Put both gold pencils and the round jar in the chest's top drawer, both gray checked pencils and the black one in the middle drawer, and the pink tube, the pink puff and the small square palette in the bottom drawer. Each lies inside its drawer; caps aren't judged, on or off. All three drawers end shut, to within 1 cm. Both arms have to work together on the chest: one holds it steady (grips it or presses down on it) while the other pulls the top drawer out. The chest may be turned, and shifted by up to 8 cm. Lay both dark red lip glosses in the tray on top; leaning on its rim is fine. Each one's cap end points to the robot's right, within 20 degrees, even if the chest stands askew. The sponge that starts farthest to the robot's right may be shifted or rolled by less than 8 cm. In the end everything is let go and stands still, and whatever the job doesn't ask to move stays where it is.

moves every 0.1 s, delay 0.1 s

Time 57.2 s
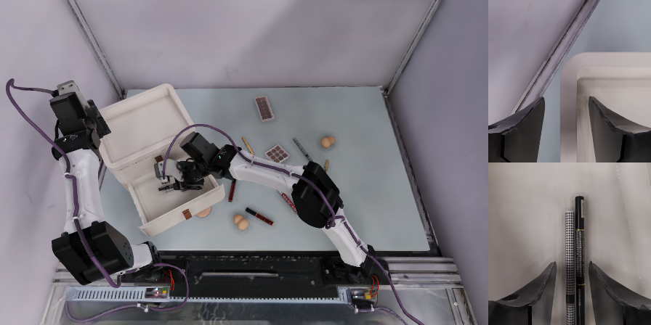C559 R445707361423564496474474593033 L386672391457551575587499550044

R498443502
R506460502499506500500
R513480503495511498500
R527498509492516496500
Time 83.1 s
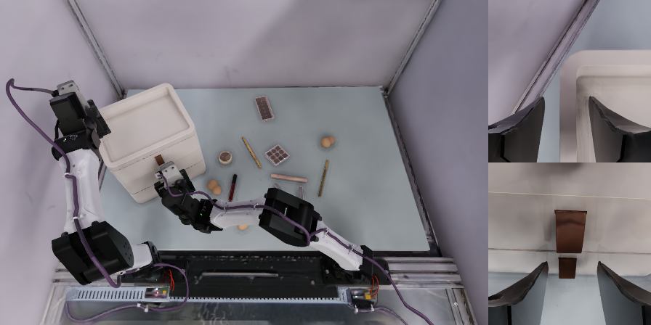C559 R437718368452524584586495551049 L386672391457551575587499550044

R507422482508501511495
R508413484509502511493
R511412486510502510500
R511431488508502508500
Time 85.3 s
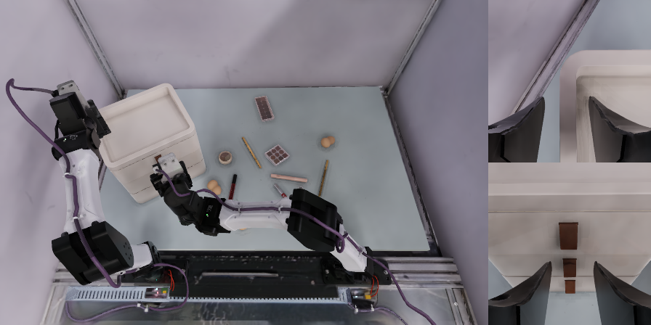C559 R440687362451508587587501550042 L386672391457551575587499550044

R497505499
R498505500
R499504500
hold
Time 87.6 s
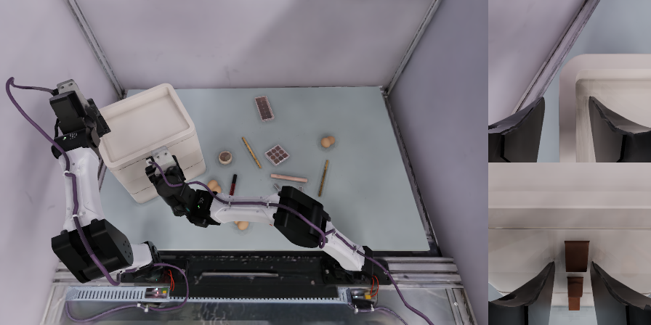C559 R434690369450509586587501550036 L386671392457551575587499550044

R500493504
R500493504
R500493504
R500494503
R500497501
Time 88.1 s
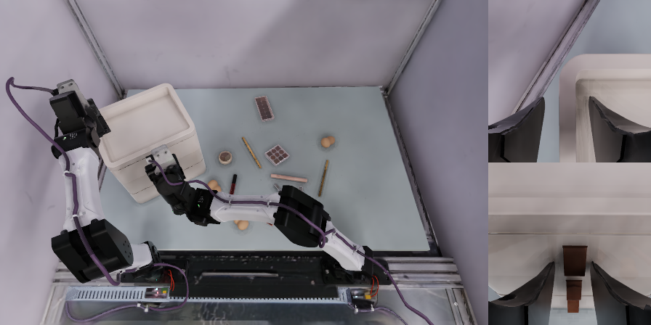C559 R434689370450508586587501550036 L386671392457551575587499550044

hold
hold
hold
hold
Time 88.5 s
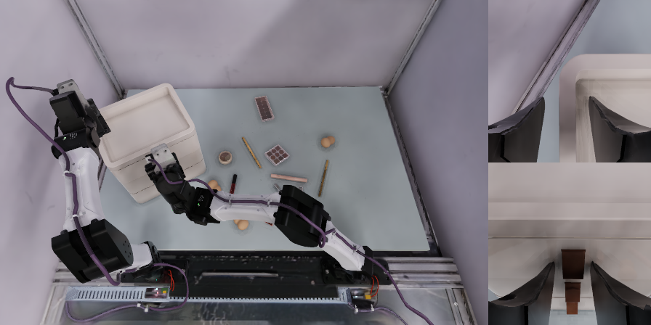C559 R434689370450508586587500550036 L386671392457551575587499550044

hold
R499500499499500500494 L500500500500501500494
R499500499499500500494 L500500500500501500494
R499499500500500500488 L500500500500500500488
R499500499500500501488 L501500500500501500488
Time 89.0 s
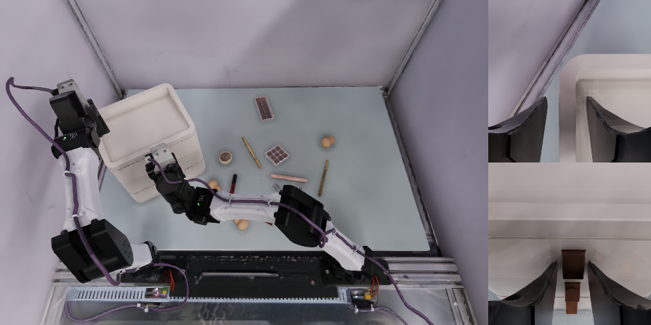C559 R434688370451508586587500550028 L386671392457551575587499550037

R500501499500500501488 L501500500500501500488
R500501499500500501490 L501500500500501500488
R500501500500500501493 L501500500500500500488
R500501500500500501494 L500500500500500500488
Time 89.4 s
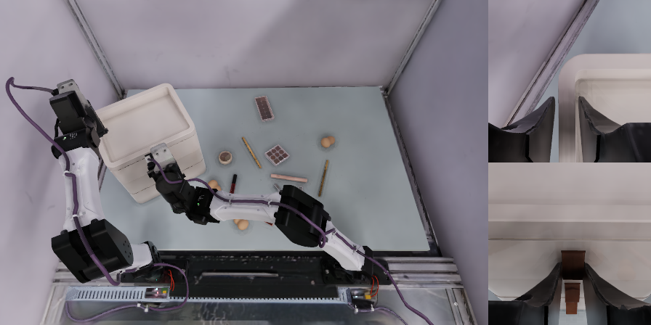C559 R434688370451508587587500550019 L386671392458551575587499550018

R500501500500500501494 L500500500500500500490
R500501500500500500504 L499500500500500500492
L500500500500500500495
L500500500500500500495
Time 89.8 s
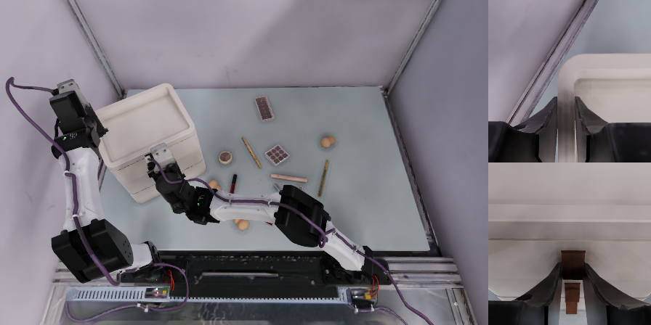C559 R434688370451508587587500550019 L386671392458551575587499549015

R502501497 L500500500500500500504
R503501494
R508502486
R515502479
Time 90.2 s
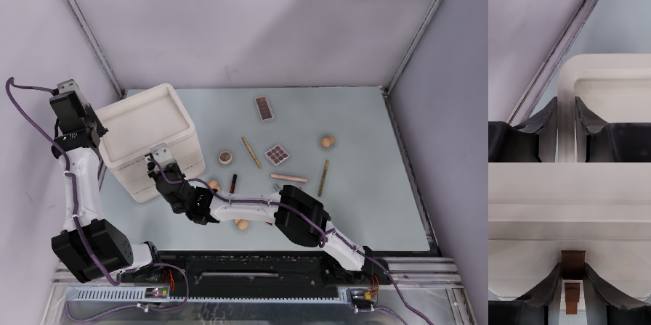C559 R434688370451507587587500550020 L386671392458551575587499549015

R522502467
R527503458
R524502464498501498500
R524502463498501498500
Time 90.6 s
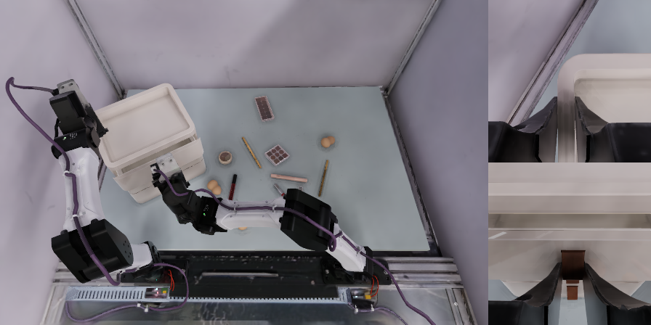C559 R439688361450506587587500550020 L386671392458551575587499549015

R525503461498501498500
R526503460498501498500
R528503457498501498500
R527503459498501498500
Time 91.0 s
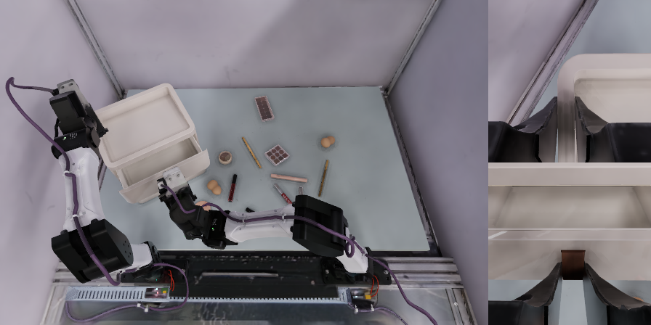C559 R445688351451506587587500549020 L386671392458551575587499549015

R524503463
R522502467
R519502472
R517502475
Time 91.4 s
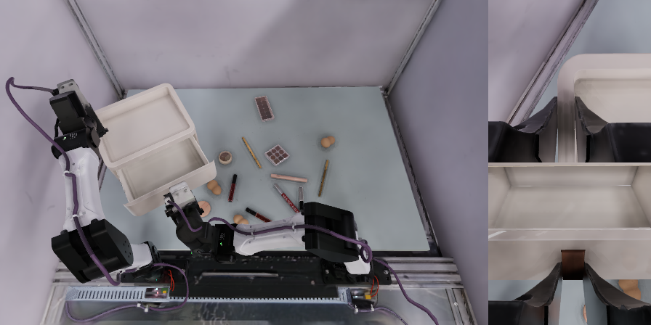C559 R450688342452506587588500548019 L386671392458551575587499549015

R514502481
R512502484
R511502485
R510502487
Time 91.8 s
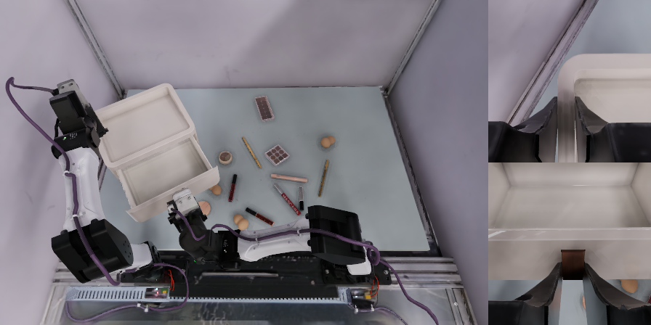C559 R452688339452507588588500548019 L386671392458551575587499549015

R509502488
R508502490
R508502491
R508502491
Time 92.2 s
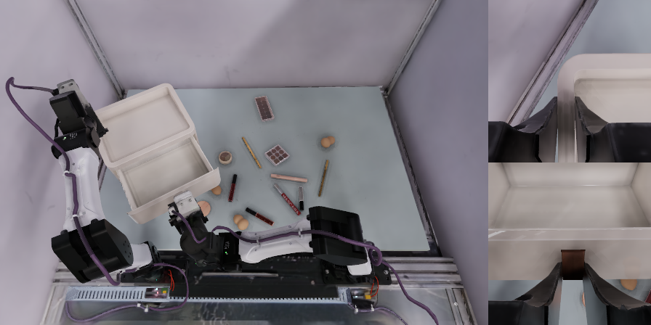C559 R452688338452506588588500548019 L386671392458551575587499549015

R508502491
R507502492
R505501496498499499527
R503500499499500499527
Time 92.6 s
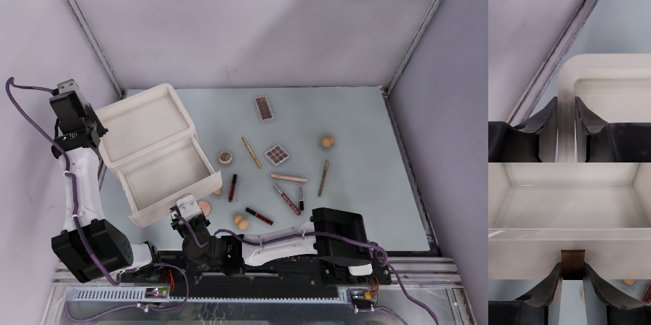C559 R454689335451508587587501549024 L386671392458551575587499549015

R503498499500500499522
R503491497
R504488496
R504486497
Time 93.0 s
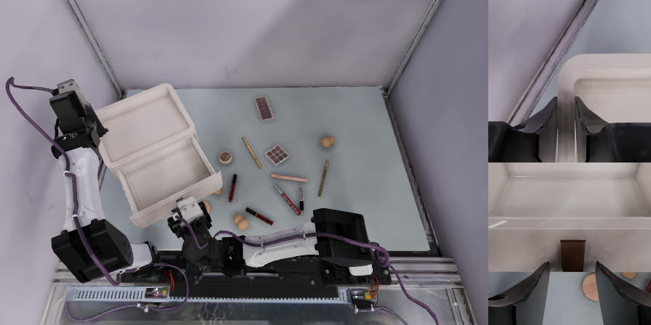C559 R454691333451510586587500550046 L386671392458551575587499549015

R504486500
R503488503
R503490504
R503491504
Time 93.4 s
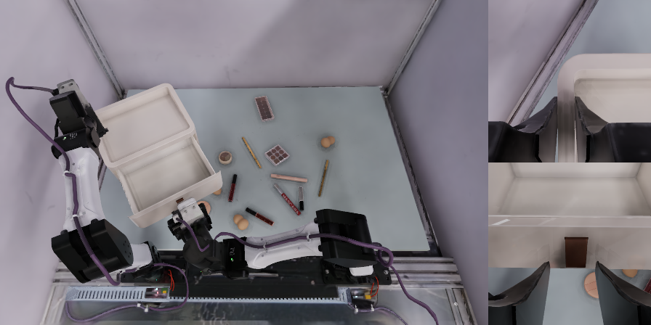C559 R454689332450510586586501550046 L386671392458551575587499549015

R503491504
R503491504
R502493503
R501495503
R499497502
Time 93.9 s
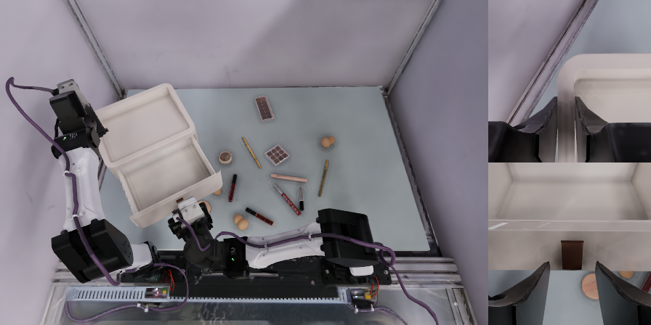C559 R455688333451509587587499549046 L386671392458551575587499549015

R499497502
R498498501
R498498500
R498499500
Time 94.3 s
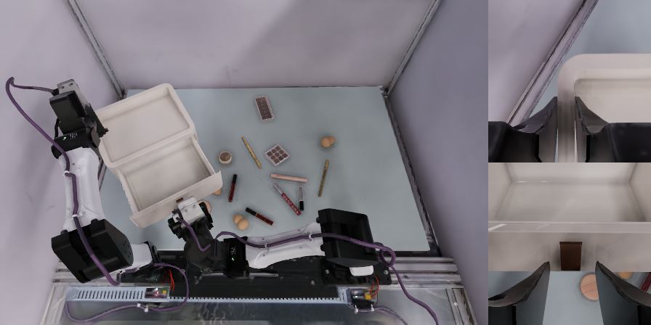C559 R455687333451508587587499549046 L386671392458551575587499549015

hold
hold
hold
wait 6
R501500495 L500500500500500500530
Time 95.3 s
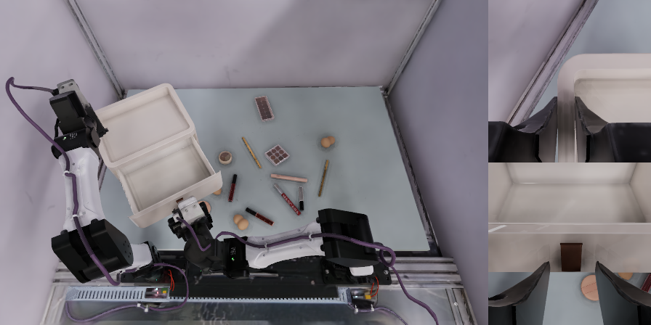C559 R455687333451508587587500549046 L386671392458551575587499549015

R504499490499500500500 L499500501500500500530
R516502488496502500500 L499500501500500500524
R529504486495503499500
R542507493493505498500
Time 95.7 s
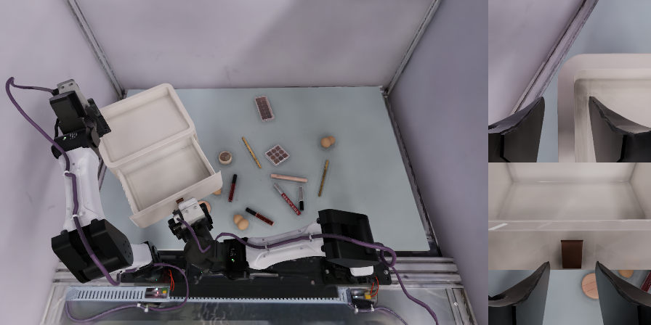C559 R457687331451509587587502549046 L386671392458551575587499549044

R552514503493507497500
R553522511493508496500
R552530517494509494500
R551533521494509493500
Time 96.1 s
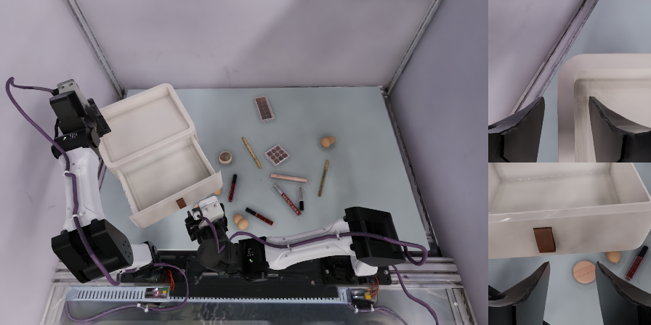C559 R469686330454514588589508545046 L386671392458551575587499549044

R552532525494509493500
R542526520496507494500
R540525519495507494494
R540526519495506494494
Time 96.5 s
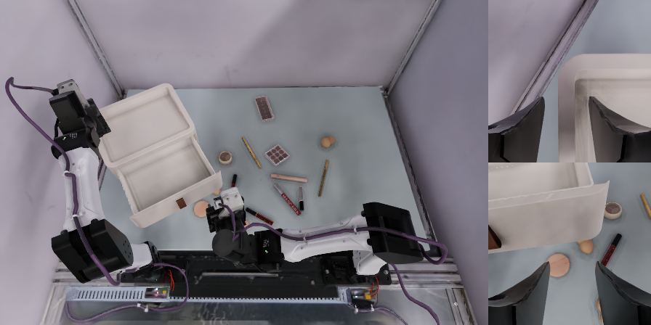C559 R480689337462518591592509537045 L386671392458551575587499549044

R546531523494507493495
R539528518494505493500
R537527517494505494500
R536528516493505494500
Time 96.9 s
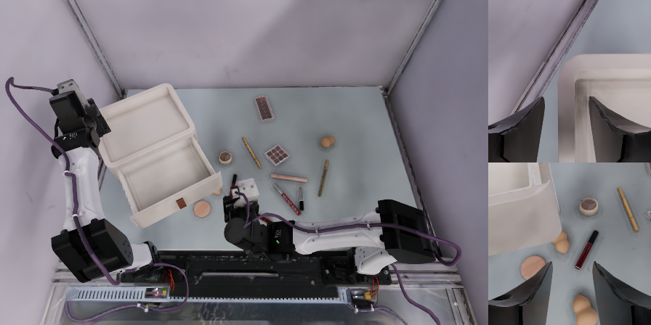C559 R490692344469522593595510530040 L386672392458551575587499549044

R544533520492506492500
R537530516493505492500
R538529515493505493494
R538530514492504493494
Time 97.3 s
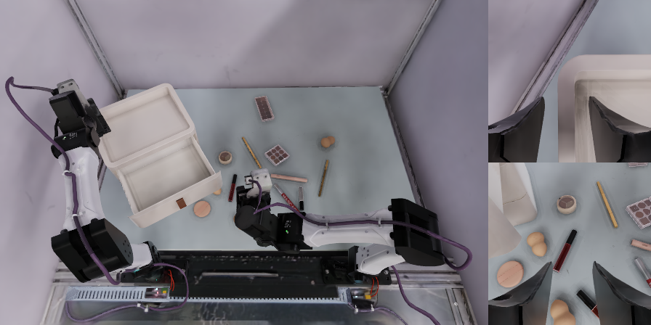C559 R500695351476526593597510522039 L386671392458551575587499549044

R545534518491506493500
R538529515492505493500
R537529513492505494500
R537530512491504493500
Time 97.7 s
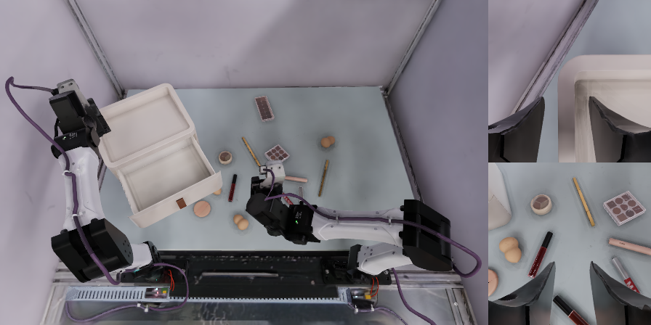C559 R510698357483531594598510514035 L386671392458551575587499549044

R545534515490506493500
R539530511491505493500
R538529509490505494494
R538530508490504494494
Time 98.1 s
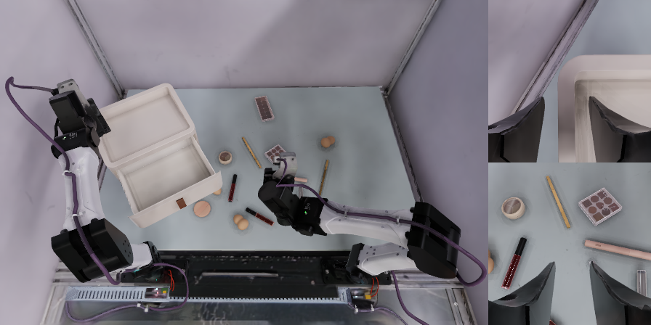C559 R520702363490536593599510506033 L386671392458551575587499549044

R545533511489506494500
R539531508490505493500
R537530506490504493500
R537530505489504493500
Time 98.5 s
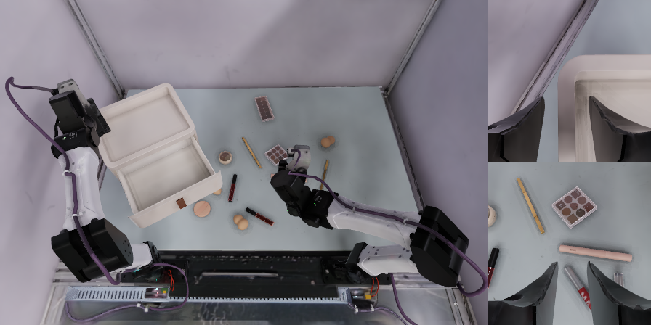C559 R530705369498541591599510497029 L386671392458551575587499549044

R545532508488505493500
R539529505489504493500
R537530503489503494500
R537531502488503494500
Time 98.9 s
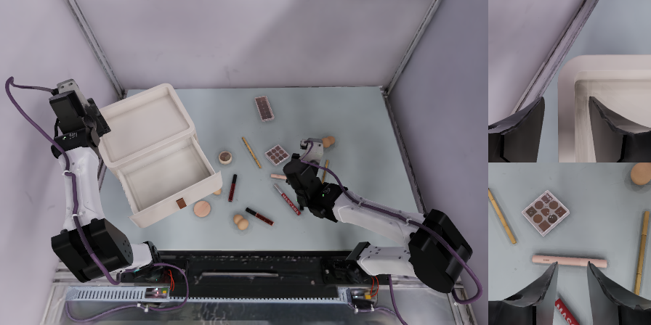C559 R541708374506546589599509488029 L386671392458551575587499549044

R544533504488504494500
R537529502489504495500
R534531500488503495500
R530530500489502496500
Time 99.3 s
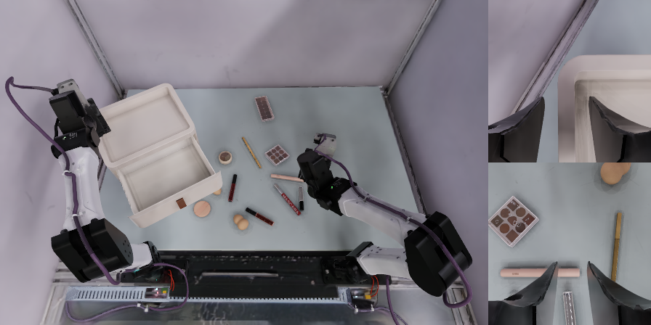C559 R553711378514551585598507480029 L386671392458551575587499549044

R532532501488503496500
R532532500488503496500
R520530497489501496500
R514528495489500497500
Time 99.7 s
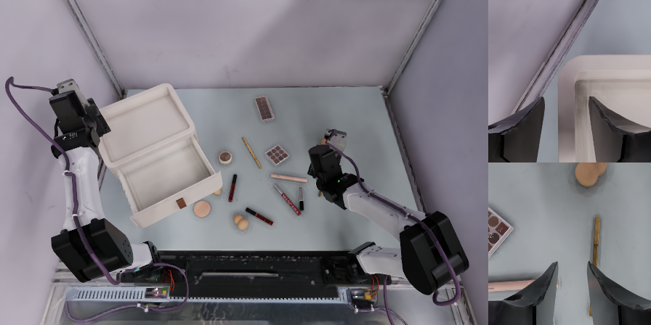C559 R562714381519556581596505473029 L386671392458551575587499549044

R511528495490501498500
R512527496490502498500
R512524496491503498500
R510521496491502499500
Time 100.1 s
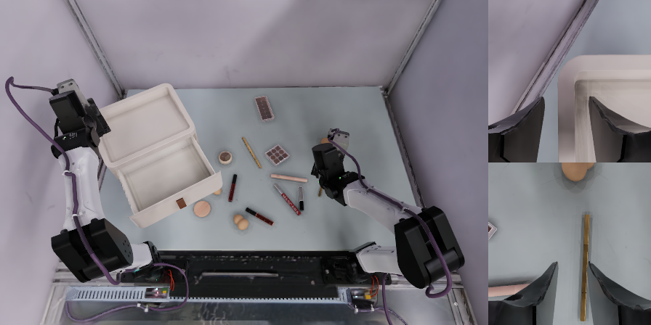C559 R565718381522559577596503471029 L386671392458551575587499549044

R509519497492502499500
R509518497492502499500
R508516498493502500500
R505512498494501500500
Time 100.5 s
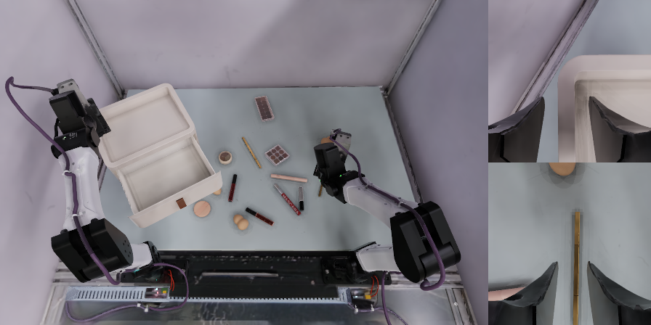C559 R568721381524562574595501468029 L386671392458551575587499549044

R503510498495501500500
R500509497495500500500
R500509497495500500500
R500510496495500500500
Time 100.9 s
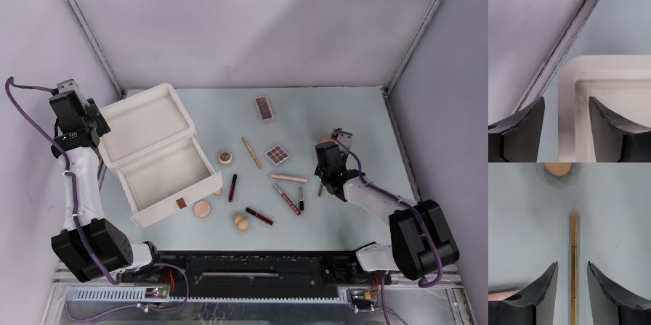C559 R568721382525563574595501467029 L386671392458551575587499549044

R500510496496500500500
R500509496496500500500
R501506497
R501503498
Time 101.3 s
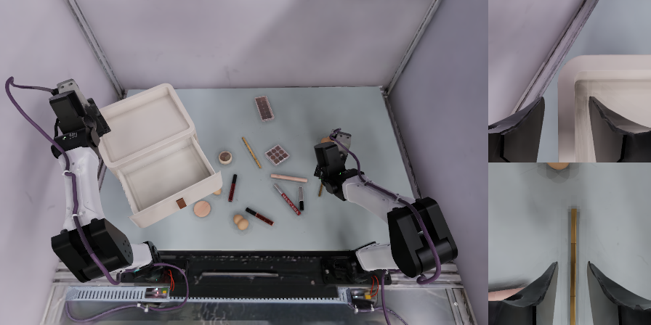C559 R568723381524565572595500468029 L386671392458551575587499549044

hold
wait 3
R500509501
R500516501
R500521501
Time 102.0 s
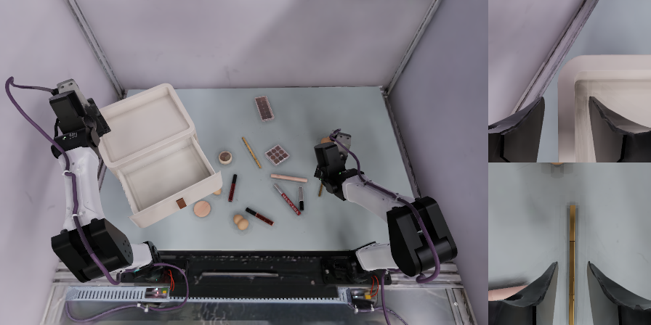C559 R568725381525566571595500468029 L386671392458551575587499549044

R500519499
R501519497
R502517497
R502517497
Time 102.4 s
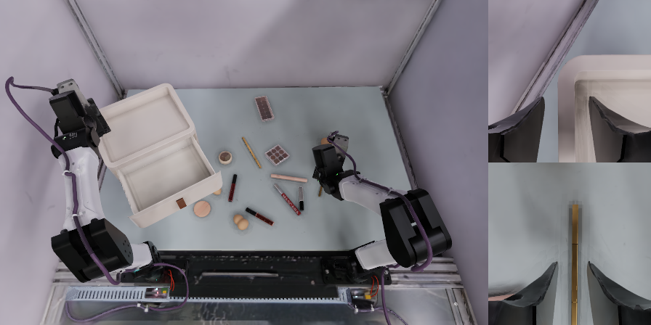C559 R568729382524566571595500468029 L386671392458551575587499549044

R502517496
R502515495
R502514495
R502515495
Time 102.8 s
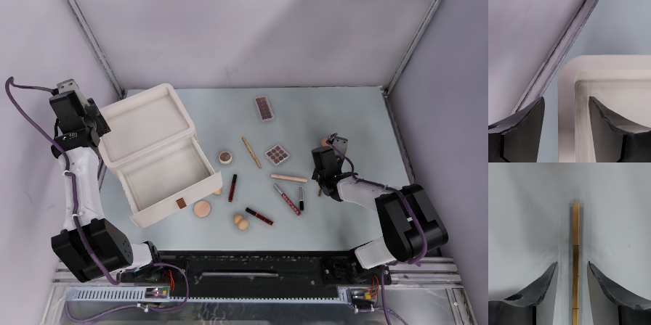C559 R568731382524566571595500467029 L386671392458551575587499549044

R502514495
R502512494
R502509494
R502508494
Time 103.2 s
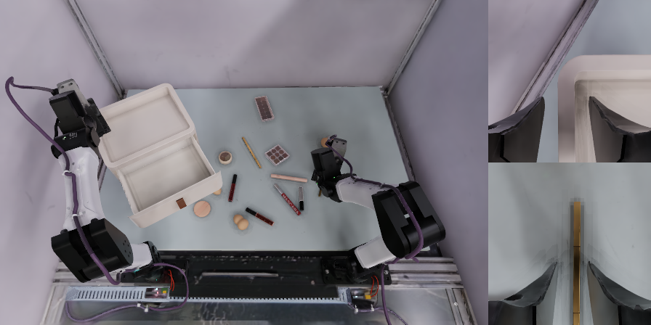C559 R568733382524566571595500467029 L386671392458551575587499549044

R502508493
R503508493
R502507493
R501503497
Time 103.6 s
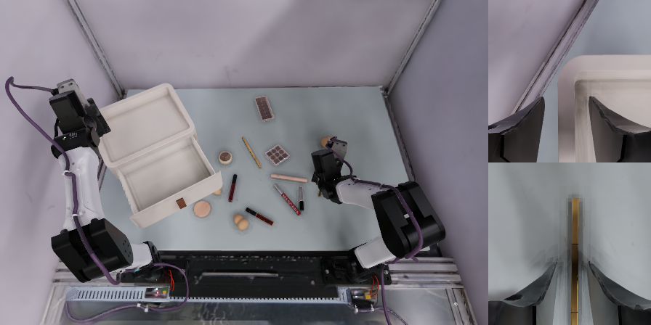C559 R568735381525566571595500467029 L386671392458551575587499549044

hold
R500501499
R500502498
R500502498
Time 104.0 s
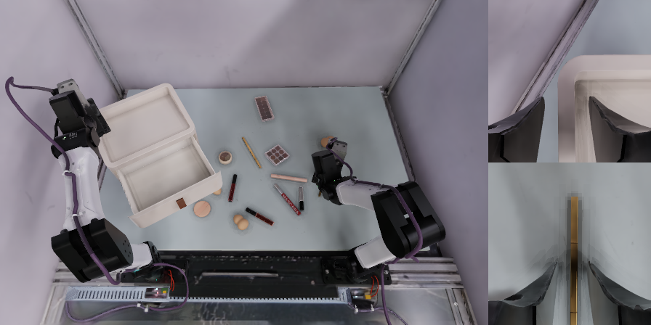C559 R568735381524565572595501467029 L386671392458551575587499549044

R501502498
R501501498
R501501498
R500502498
R501501498
R501501498
R501502498499501499471
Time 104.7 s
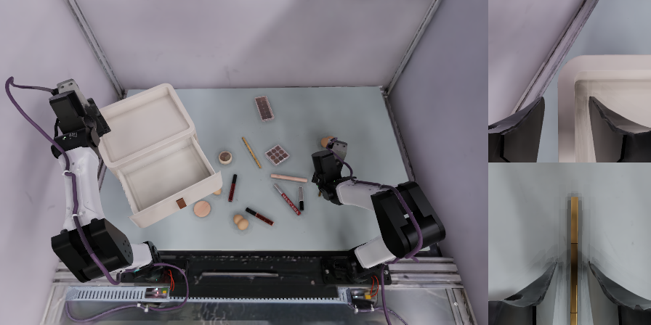C559 R568735381524565572595501467029 L386671392458551575587499549044

R501501498499501499471
R501495499499501499481
R501489499499500500495
R501478499499500499495
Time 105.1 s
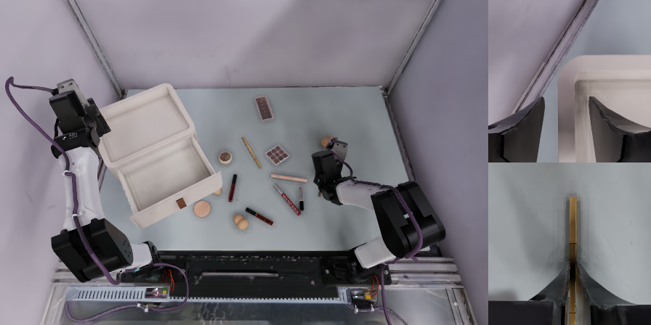C559 R569735381525565572594500467006 L386671392458551575587499549044

R501468499500500500495
R495460503502495499495
R490454509505490498495
R477449512507483498495
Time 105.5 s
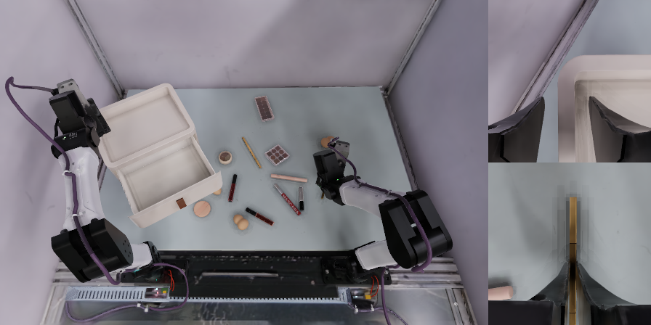C559 R570730378525567569595497468006 L386671392458551575587499549044

R465446512508477496495
R450444511509473496495
R442442510509471496495
R437442509509471496495
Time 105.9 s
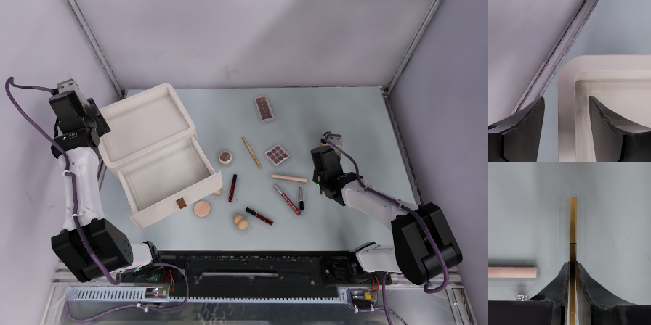C559 R559720378512564576599493490006 L386671392458551575587499549044

R435441507509471497495
R432440505510472497495
R431441503510472498495
R431442501510472497495
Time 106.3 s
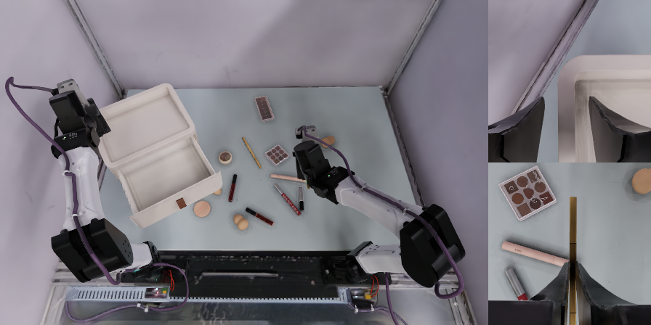C559 R540707378493560580598489517006 L386671392458551575587499549044

R431445500509472497495
R432448498509472496495
R432448497509472497495
R432447495509472497495
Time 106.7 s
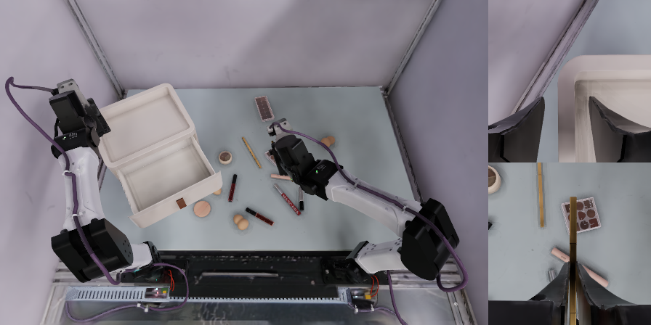C559 R521696377474557578589483542006 L386671392458551575587499549044

R432447494510472498495
R437450494510474498495
R443455493509475499495
R450459494508478499495
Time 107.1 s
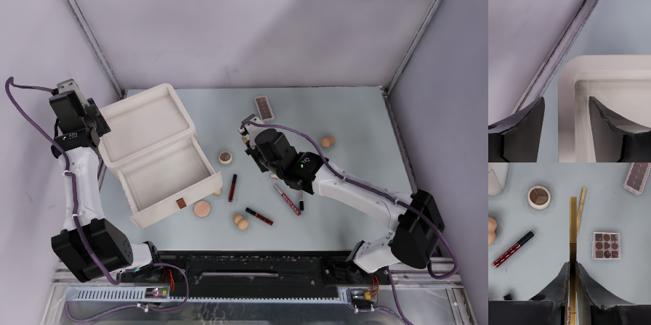C559 R504686375458554573576477561006 L386671392458551575587499549044

R451460493508479500495
R450459492509479501495
R450459491509479501495
R449460490509478502495
